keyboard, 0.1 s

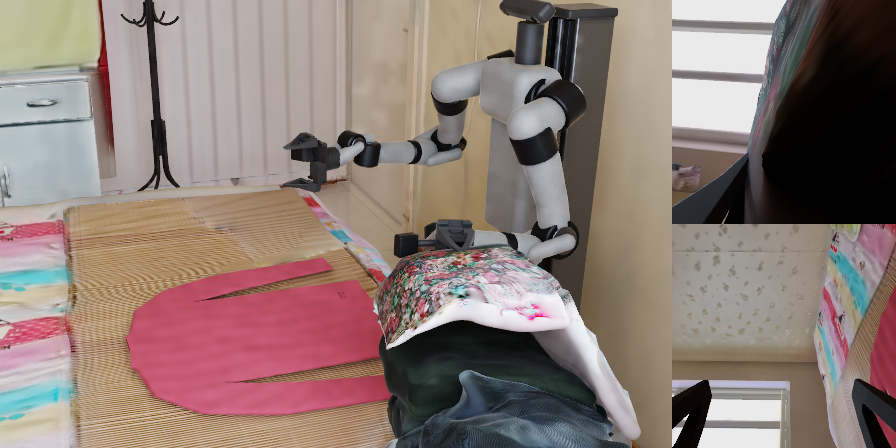R -114 599 1904, -81 -2 -58, -2 100 0, 88. L 219 598 1348, 2 -10 -99, -2 99 -10, 36. Camera 910, 0 36 93, 100 0 0

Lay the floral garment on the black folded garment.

R> z2 L> a7 f6 s1 i1 x36
